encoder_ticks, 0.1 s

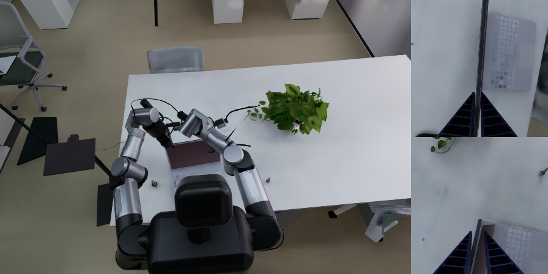R joints -103 -15 76 -34 -68 94 24, 535 -119 252, 23 -47 -85, -94 -33 -7, 21. L joints -88 34 -41 -33 84 95 149, 513 115 257, -5 -38 -92, -97 -18 13, 11. Camera -122 -30 1334, 53 -2 -85, -9 -100 -3
875,1875,2914,1656,1279,3120,2324,21,1043,2430,1578,1673,3005,3125,3747,11

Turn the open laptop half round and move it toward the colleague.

881,1833,2915,1602,1281,3092,2256,0,1056,2437,1590,1627,3028,3158,3639,0
